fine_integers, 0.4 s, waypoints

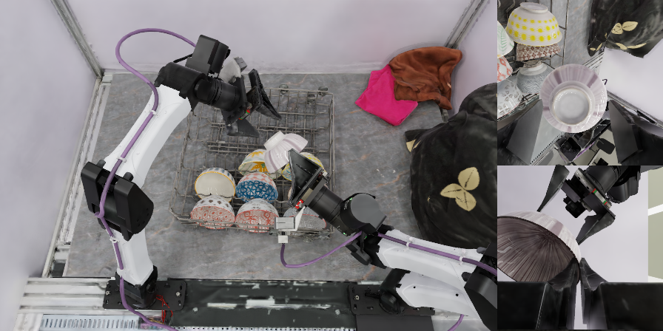R 251 -47 292, 58 79 20, -32 0 95, 4. L 340 11 290, 14 -76 -64, 8 -63 77, 73. Camera -143 26 978, 48 2 -88, 2 -100 -2
25078,-4722,29156,3085,16249,18210,449,33997,1138,28963,22575,1617,1207,7289

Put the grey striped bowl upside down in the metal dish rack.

25087,-4712,29103,3091,16273,18197,0,31459,-493,27084,22862,1885,-40,7440
